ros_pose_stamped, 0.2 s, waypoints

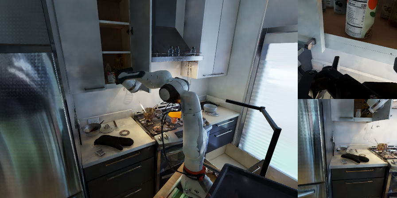R 813 -78 578, 95 -5 -30, -4 -100 5, 88. Camera -274 707 870, 64 -70 -33, -74 -68 0
pose: {position: {x: 0.8135, y: -0.0780, z: 0.5785}, orientation: {x: 0.806, y: 0.002, z: 0.591, w: 0.032}}
gripper: {position: 0.0876}

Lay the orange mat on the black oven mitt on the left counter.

pose: {position: {x: 0.7309, y: -0.0742, z: 0.4984}, orientation: {x: 0.826, y: 0.023, z: 0.562, w: 0.032}}
